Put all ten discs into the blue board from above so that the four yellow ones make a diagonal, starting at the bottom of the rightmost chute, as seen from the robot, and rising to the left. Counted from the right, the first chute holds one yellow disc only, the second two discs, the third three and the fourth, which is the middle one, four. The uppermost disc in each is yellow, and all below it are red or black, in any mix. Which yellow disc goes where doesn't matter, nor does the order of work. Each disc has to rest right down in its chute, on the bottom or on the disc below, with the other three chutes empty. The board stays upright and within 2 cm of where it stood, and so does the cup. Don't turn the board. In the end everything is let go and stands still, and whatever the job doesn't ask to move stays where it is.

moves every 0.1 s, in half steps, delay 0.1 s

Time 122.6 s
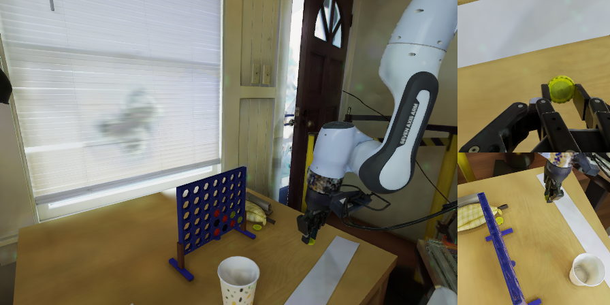C514 R558605401490599513420500439031e623450369

R423384497543496535490
R410384507544496539490
R398384516547496540490
R390382522550498540490
R384382522548498541490
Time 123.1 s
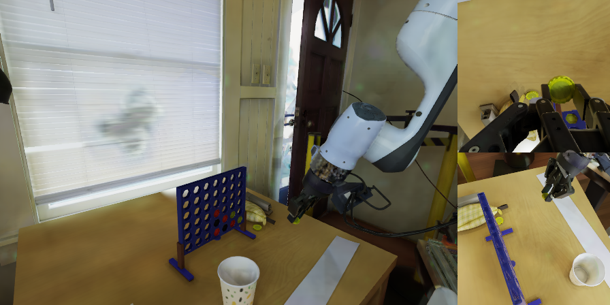C514 R544587400470588536423500436031e631446361

R385386513547496540490
R390392510544494539490
R393396507543494538490
R393398510543494538490
R394402512541494539490
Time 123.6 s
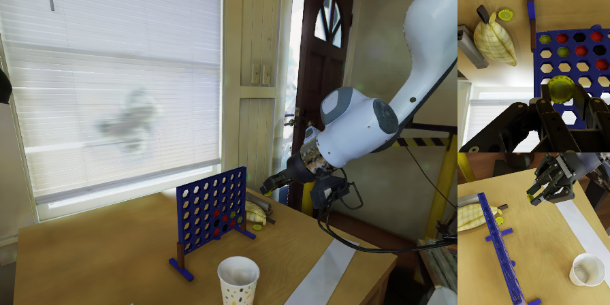C514 R524567403448563558425500433031e633445356

R392408518540494537490
R391418524540494537490
R400448530537494533490
R414476529530494527490
R430498527523496520490
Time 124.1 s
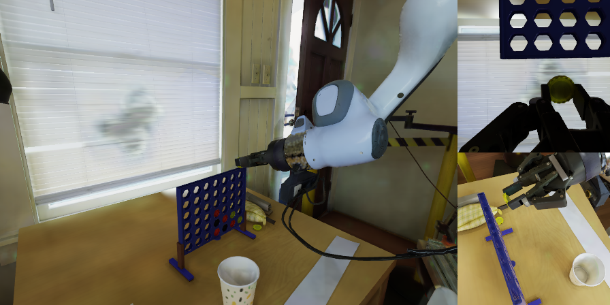C514 R505549408434531568428499430031e629446355

R446508521516496515490
R459518515513498510490
R468522511510498507490
R476526508509500506490
R479526506508500504490
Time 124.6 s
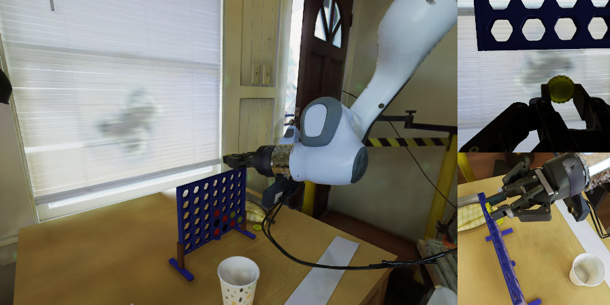C514 R498549412430517569430499429031e620449357

R482526506508500504490
R487522502507500502490
R490522503
R493524500
R493520500
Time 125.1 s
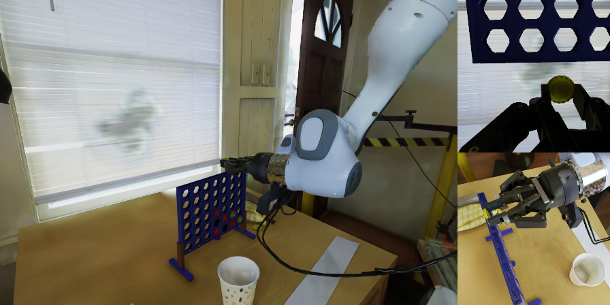C514 R496552413429512570430499429031e615451358

R494516499
R494512499
R496510498
R496508498
R496508498
R496508498
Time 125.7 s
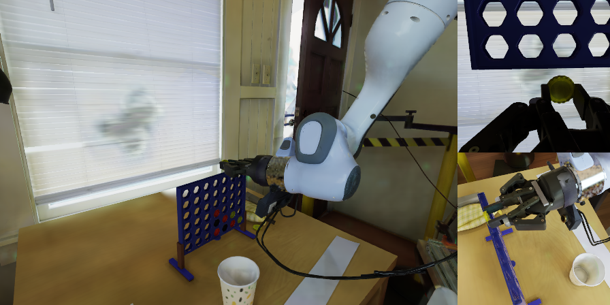C514 R495553413429512569430499429031e614452359

R498506501
R501504504
R502502506
R502500506
R502498503
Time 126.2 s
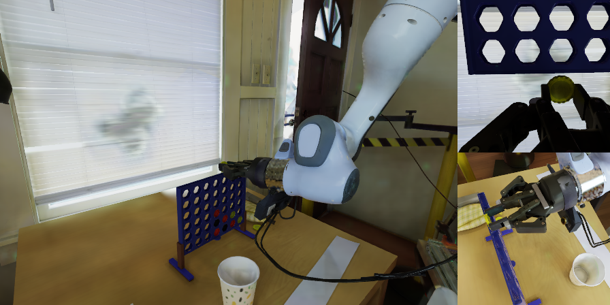C514 R495554413429512569430499429031e613453359

hold
hold
hold
hold
R503504500499500498490
